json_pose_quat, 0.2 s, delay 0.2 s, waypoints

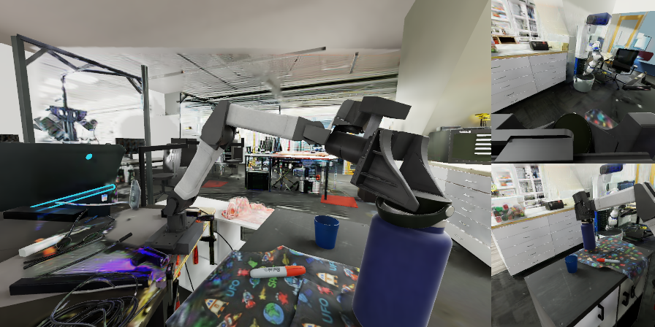R 517 -284 239, 34 -91 -25, -92 -37 9, 66. Camera 271 -539 319, -6 99 -11, 100 7 1
{"arm": {"position": [0.517, -0.284, 0.239], "rotation": [0.371, 0.670, -0.420, 0.488], "gripper": 0.066}}

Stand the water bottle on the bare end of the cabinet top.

{"arm": {"position": [0.517, -0.284, 0.289], "rotation": [0.361, 0.647, -0.426, 0.518], "gripper": 0.026}}
